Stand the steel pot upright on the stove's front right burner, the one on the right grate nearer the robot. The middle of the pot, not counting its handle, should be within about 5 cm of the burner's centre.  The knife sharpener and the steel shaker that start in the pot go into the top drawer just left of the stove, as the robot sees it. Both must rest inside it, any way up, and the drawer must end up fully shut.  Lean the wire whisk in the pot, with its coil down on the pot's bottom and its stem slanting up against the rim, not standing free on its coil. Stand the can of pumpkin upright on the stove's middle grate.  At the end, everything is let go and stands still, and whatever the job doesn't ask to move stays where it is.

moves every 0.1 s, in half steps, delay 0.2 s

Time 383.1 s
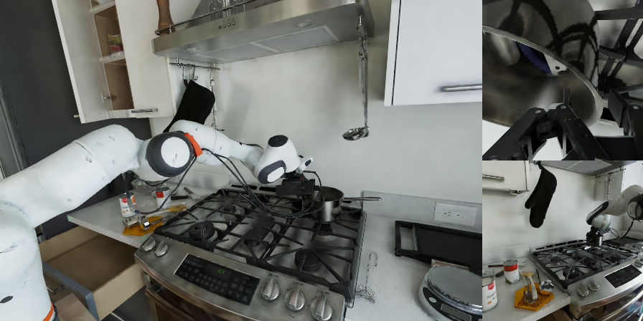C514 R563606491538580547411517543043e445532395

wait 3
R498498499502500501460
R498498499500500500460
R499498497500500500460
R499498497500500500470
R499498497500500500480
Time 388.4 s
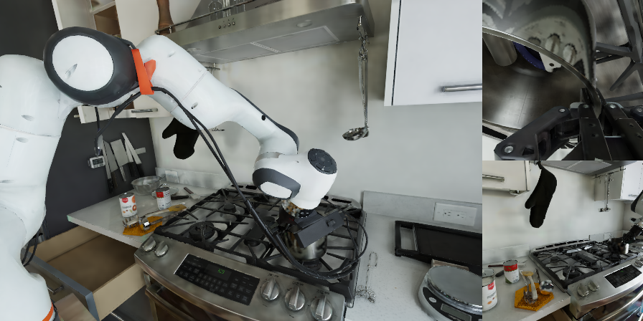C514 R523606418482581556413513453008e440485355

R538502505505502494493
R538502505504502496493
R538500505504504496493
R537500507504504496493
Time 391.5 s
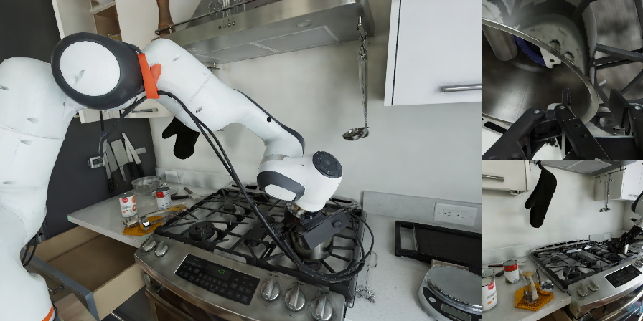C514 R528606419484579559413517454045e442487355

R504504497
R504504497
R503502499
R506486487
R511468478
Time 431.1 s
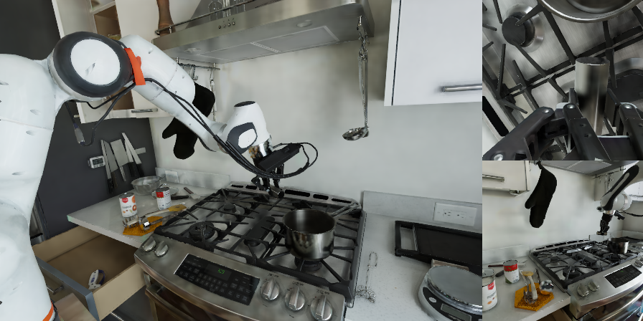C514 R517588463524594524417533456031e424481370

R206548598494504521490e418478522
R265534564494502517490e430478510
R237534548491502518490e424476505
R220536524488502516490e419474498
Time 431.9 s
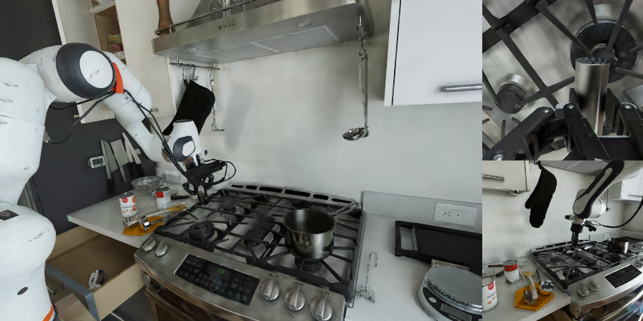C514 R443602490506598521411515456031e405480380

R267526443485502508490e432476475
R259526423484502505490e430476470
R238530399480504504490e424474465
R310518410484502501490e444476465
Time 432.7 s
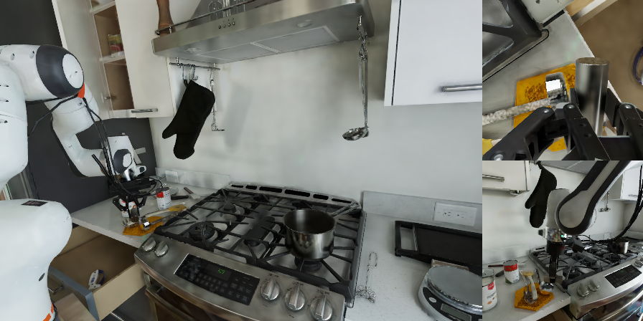C514 R371613479497600508409501458031e384478379

R378510377487500494490e465478454
R418502395490500493490e477480457
R461496421492500494490e492482462
R495492446495500493490e502482470
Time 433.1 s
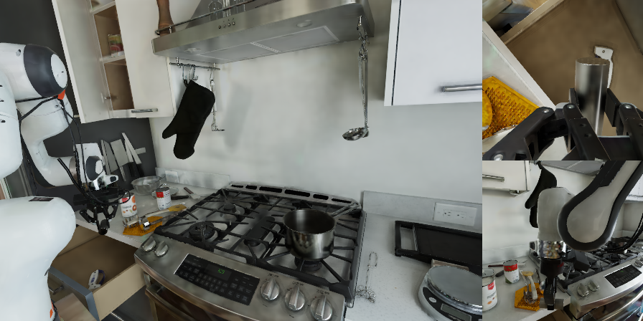C514 R345618463498600502409498459031e377477376

R516488463496500494490
R521488470498498495490
R521488470498498495490
R519488471498498495490
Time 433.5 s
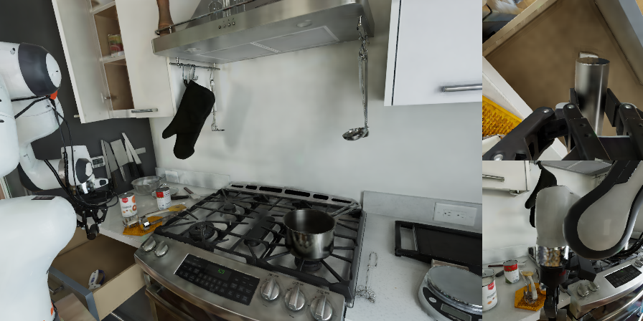C514 R344618461498600501408499460031e376477375

R519488471498498495490
R515488474
R512490481
R505492489
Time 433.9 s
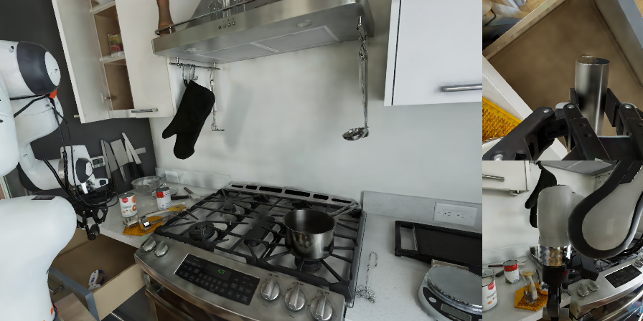C514 R345617458500600500409500460031e377476374

R502498496
hold
R500504504
R499506506
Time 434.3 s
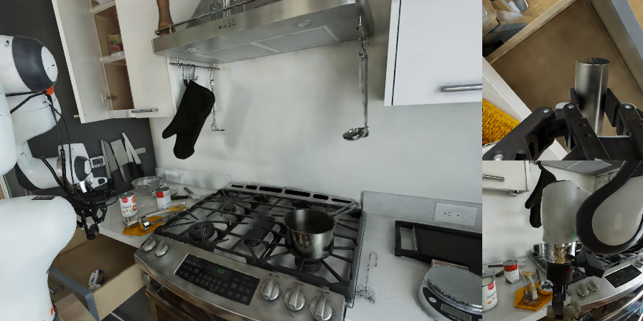C514 R346616456500600500409501459031e377475372

R499506506
R499506506
R499506506
R497506505
R497504505
R497504505
R496502507
R496502507
R497500505
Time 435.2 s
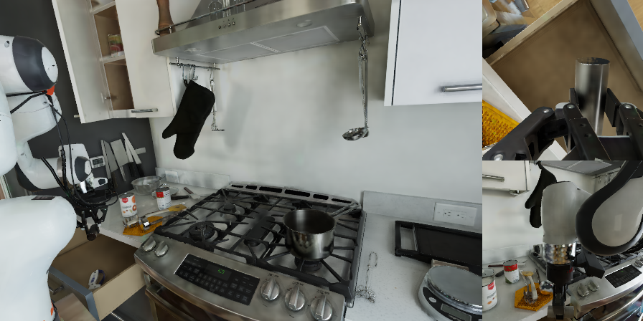C514 R346616457501600500409501459031e377475372

R498500504
hold
hold
hold
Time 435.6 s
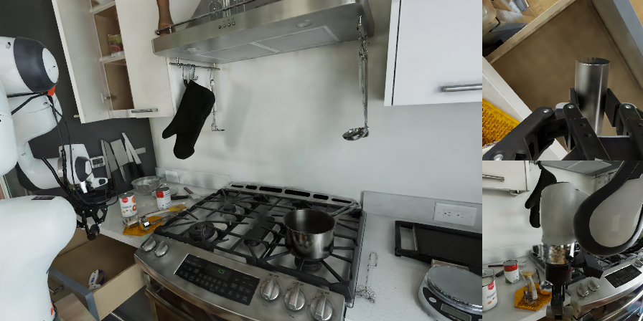C514 R346616457501600500409501460031e377475373

hold
R498520499
R498540499
R498568499
R499590502
R498594504
R498598504
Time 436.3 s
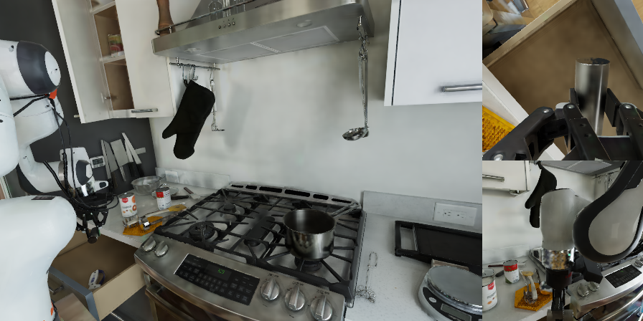C514 R346624456501600499409500459031e375479378

R496600507
R497598510
R496600512
R496602512
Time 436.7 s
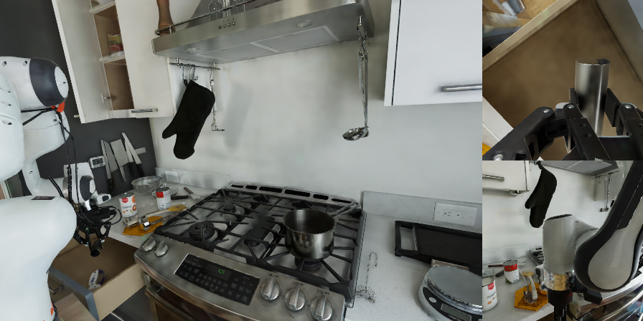C514 R346639456501600499409500459031e372485386

R496602512
R499602511
R499604511
R498602513
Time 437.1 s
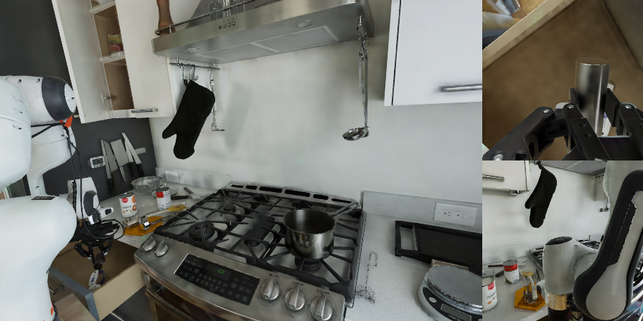C514 R346651456501600499409500459031e369493394

R498600513
R498592513
R500580513
R500566513
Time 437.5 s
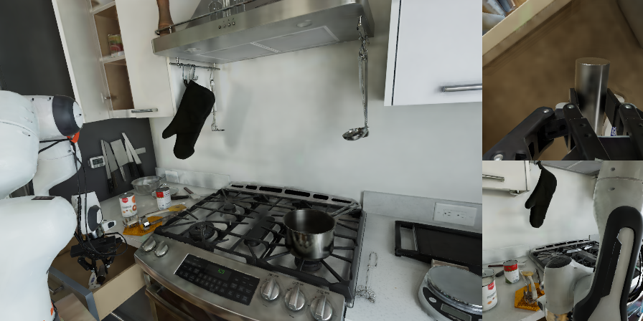C514 R346667455501600498409500459031e367505401

R500548513
R500536513
R501528512
R501524512
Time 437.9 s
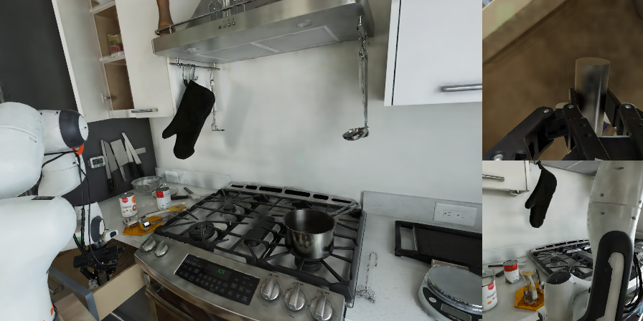C514 R346675456501600498409500459031e365511405

R502522510
R503522508
R503522508
R503520508
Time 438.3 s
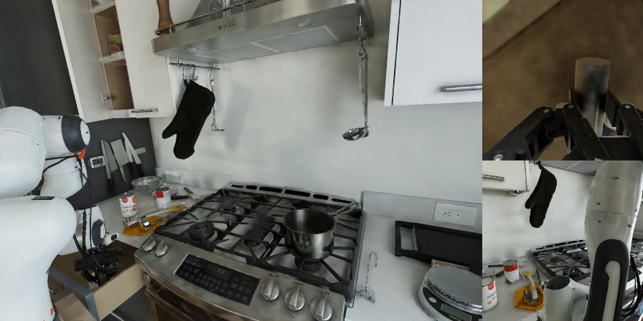C514 R346678456501600498409500459031e365515406

R503516508
R503510508
R503504508
R503500508
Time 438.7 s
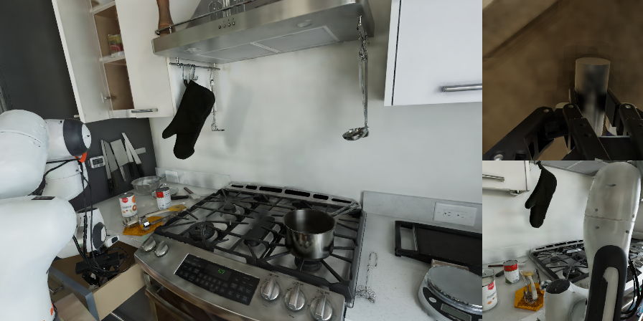C514 R346681456501600498409500459031e364517407

R503498508
R504498504
R504500502
R504500500
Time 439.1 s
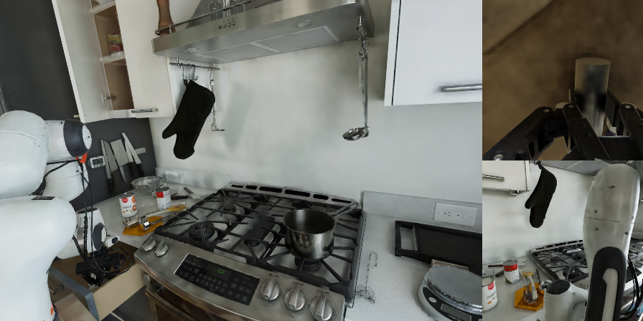C514 R345681457500600500409500459031e364517407

R504500497
R504500497
R502498496
hold
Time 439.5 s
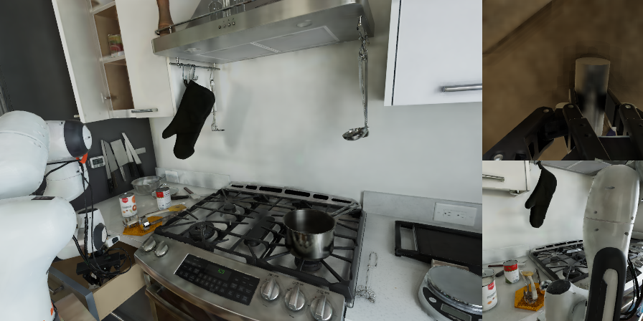C514 R346681457500600500409500459031e364517407

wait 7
R500496500500498500515
R500496500500498500515
R502496501500500500515
R502498501500500500509
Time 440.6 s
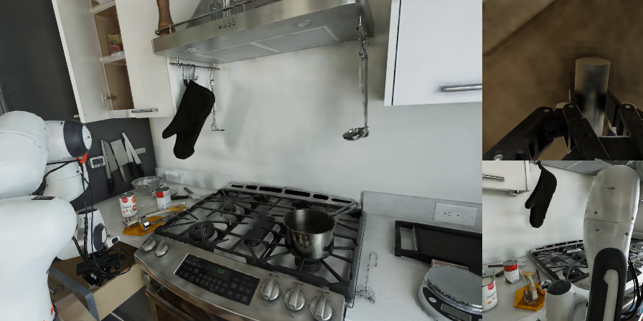C514 R346681457500600500409500459041e364517407

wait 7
R501478498
R500458500
R500416500
R499382497
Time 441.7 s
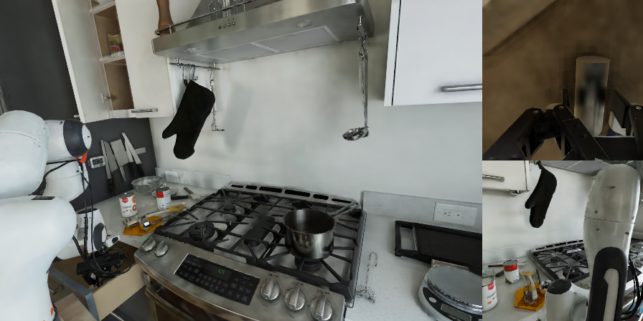C514 R346680457500600501409500459046e365515406

R498356490496508498500
R495338482496518498500
R484350470496532498500
R472366457498544499500
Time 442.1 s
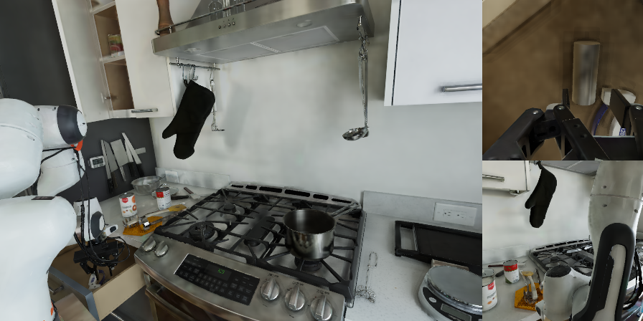C514 R345663459500600502408501461046e366503400

R452406443498548499500
R437440433497550501500
R444470441497540501500
R442488442498538499500
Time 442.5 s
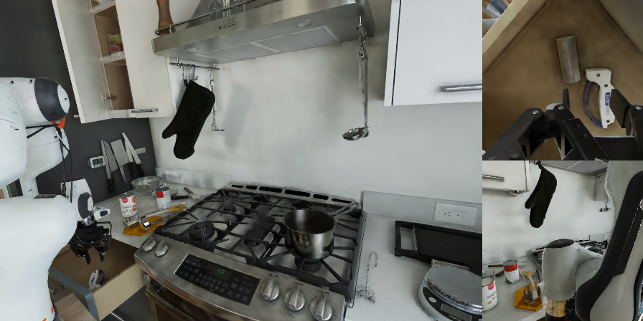C514 R338645453500600504401501484046e364490388

R439496447498538499500
R441500453500538500500
R431500450502538501500
R428500451502540501500
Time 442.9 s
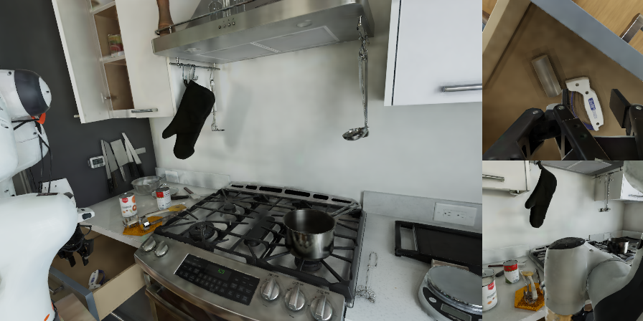C514 R328644445501600503400501502046e358488382

R433498456504538502500
R428498456504538502500
R426498455504540500500
R432500457504538500500
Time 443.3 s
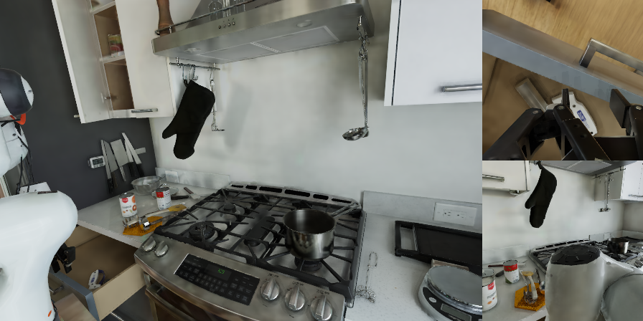C514 R318644437502600504402501520046e352487376

R430516456502536501500
R432532457502536501500
R438544463503534499500
R456568480503524499500
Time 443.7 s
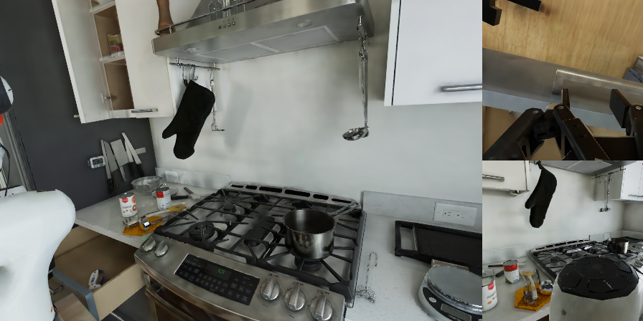C514 R308644430502600505406500535046e346488371

R470582498503516499500
R482588513501510498500
R486582520500506500500
R485572522
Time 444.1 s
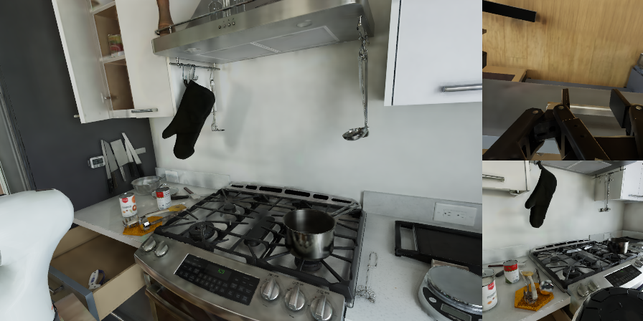C514 R305651425503600506410501543046e341491370

R484562523
R487550522
R488540525
R489532526
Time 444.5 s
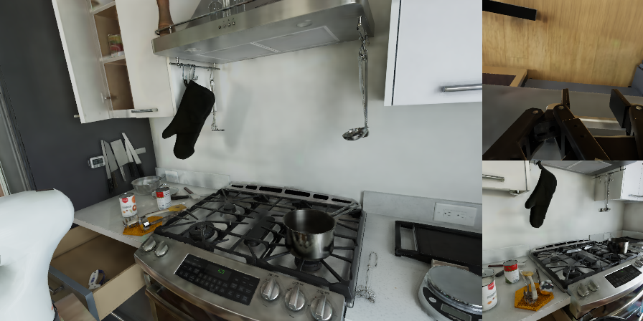C514 R306658426504600506410501545046e337497373

R490526524
R492524525
R494522526
R493522523
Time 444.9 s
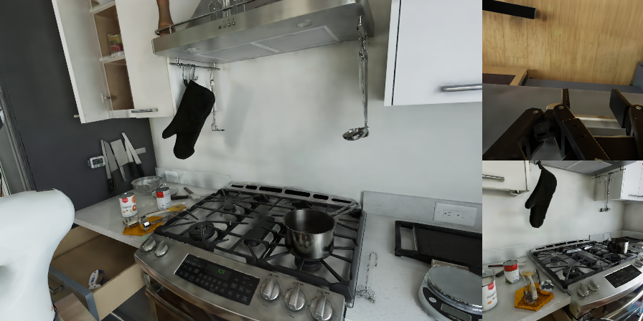C514 R306659428504600507411501546046e337498374

R490522520
R488522514
R488522512
R488522512
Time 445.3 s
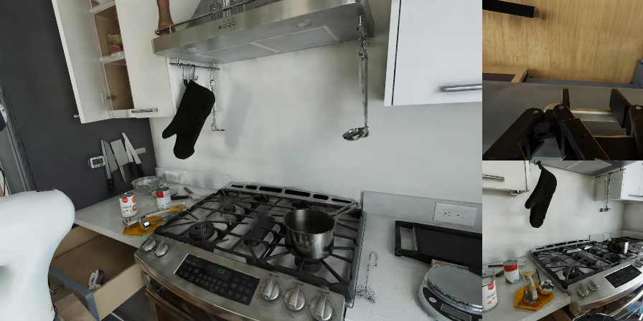C514 R307659430504600507411501546046e337499375

R488522512
R490520511
R493516510
R496508507
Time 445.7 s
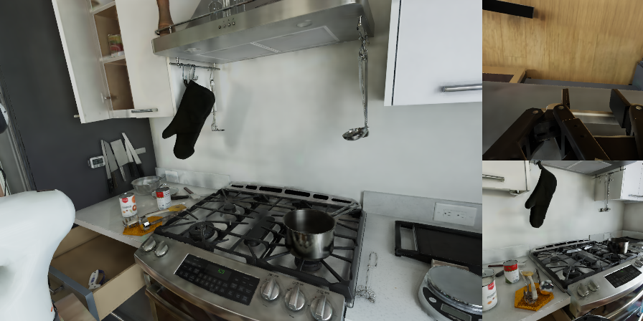C514 R306660430503600506411500545046e337500376

R499502506
R501496503
R504494502
R504494502
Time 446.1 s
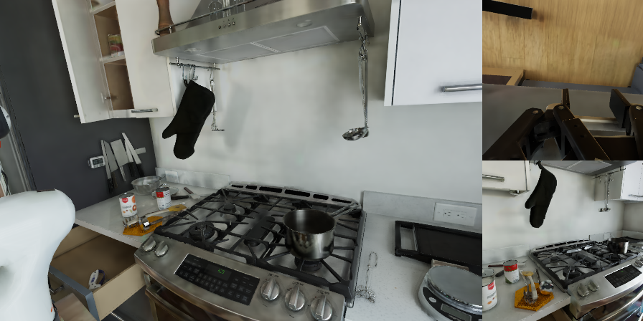C514 R305662431503600505411500545046e336502378

R504494502
R504494502
R504494502
R504494502
R504494502
R504494502
R507494508
R511494514503500499500
R521494530504500497500
R527496545506500496500
R540498564506502496500
R549500582507500495500
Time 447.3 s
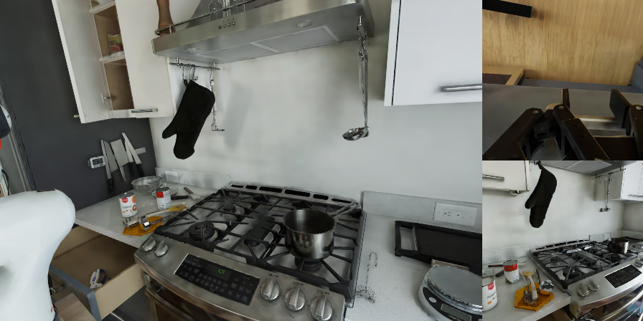C514 R306662433503600506411500545046e337502378

R547502577507500495500
R550506585507500495500
R549510587508500493500
R541514574508498493500
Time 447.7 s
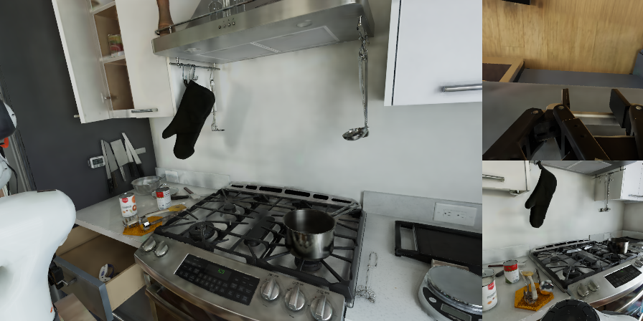C514 R313660443504599510412499547046e338502381

R541518576508498493500
R542518581508498493500
R536520571505498494500
R540520578506498492500
